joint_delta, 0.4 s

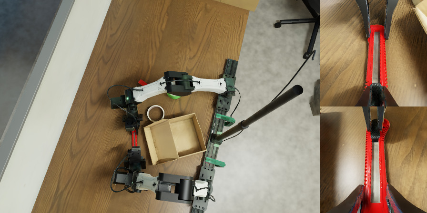R joints 23 151 117 -48 -58 -83, 406 86 14, -29 80 -53, 94 34 1, 23. L joints 8 115 54 -11 51 72, 373 176 25, 30 -73 -61, -94 -33 -7, 12. Camera 231 225 1322, 6 -23 -97, -96 -27 0

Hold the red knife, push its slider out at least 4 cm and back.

R501501500500507501477 L435497506557466431488
